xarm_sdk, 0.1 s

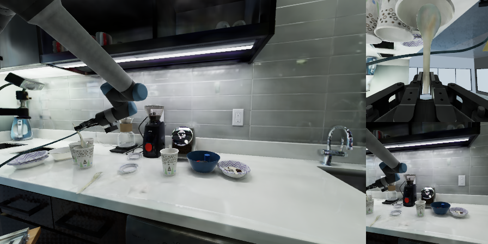R 187 526 216, -84 40 -36, -43 -90 0, 11. Camera 307 -313 310, 52 85 -10, 85 -52 0
arm.set_servo_cartesian([187.0, 525.6, 216.4, 179.5, 68.7, -25.9])
arm.set_gripper_position(106)

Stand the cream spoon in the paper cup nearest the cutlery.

arm.set_servo_cartesian([189.1, 527.0, 152.7, 180.2, 70.3, -25.7])
arm.set_gripper_position(0)
